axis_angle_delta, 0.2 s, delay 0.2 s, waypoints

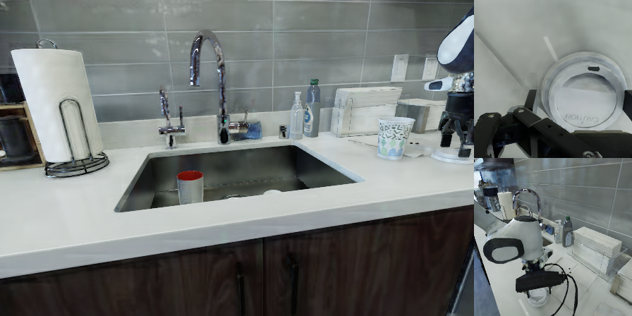R 394 -292 17, -1 -6 -100, -72 70 -3, 88. Camera 123 531 231, 85 -43 -32, -46 -89 -4

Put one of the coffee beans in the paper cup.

position: 0.0 0.1 2.9; rotation: -0.09 0.76 -0.65 0.5; gripper: 8.8
